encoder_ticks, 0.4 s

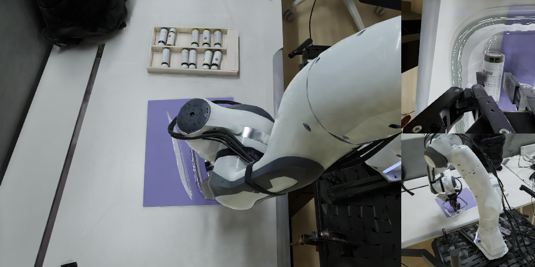R joints 53 33 -36 -140 35 141 62, 356 58 23, -34 -8 -94, 92 19 -35, 27. Camera 436 378 842, 3 -46 -89, -100 -7 0
2653,2427,1638,450,2450,3657,2757,27

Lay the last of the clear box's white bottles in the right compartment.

2648,2426,1640,451,2454,3657,2753,25
